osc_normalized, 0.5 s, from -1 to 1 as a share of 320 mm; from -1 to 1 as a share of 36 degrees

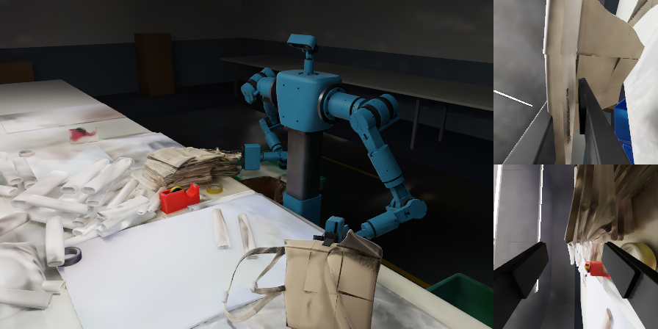R 135 -443 166, 88 -48 0, 0 0 -100, 60. L 492 658 262, 80 53 28, 24 14 -96, 9. Camera 1339 1476 951, -53 -78 -34, -83 56 0

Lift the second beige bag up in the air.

[0.000, 0.000, 0.000, 0.000, 0.000, 0.000, -0.68, -0.060, 0.110, 0.029, 0.010, 0.002, 0.099, 1.00]
